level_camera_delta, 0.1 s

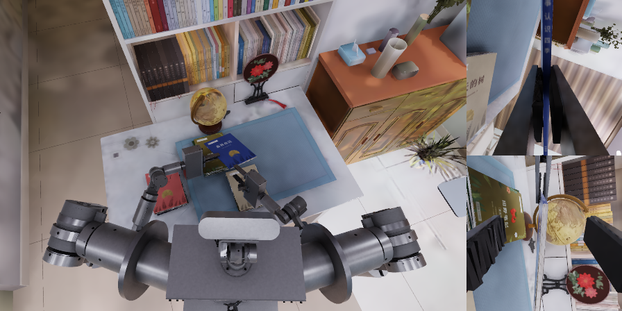R 42 1142 519, -62 21 76, 3 -96 29, 59. L -52 1176 618, 89 20 40, 4 -93 36, 5. Camera 1358, 2 88 47, 100 -2 0

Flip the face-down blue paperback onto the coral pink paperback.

R504498501500500500511 L492501496501502501495
